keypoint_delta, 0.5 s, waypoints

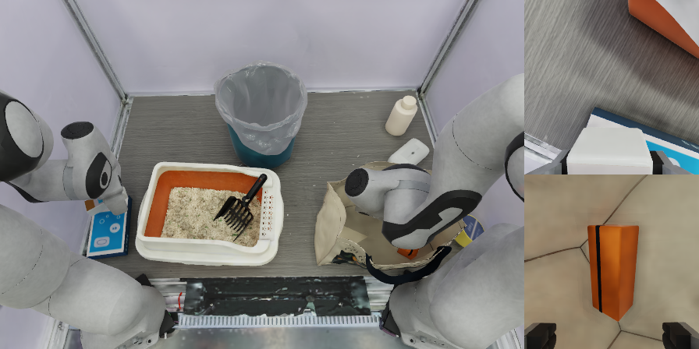R 384 869 352, 67 74 -2, -67 61 43, 76. L -455 862 439, -7 99 -8, 48 -4 -88, 40. Camera 956, -2 86 50, 100 3 0

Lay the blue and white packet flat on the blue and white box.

R500500499504498498497503502 L498501502493502506498500498
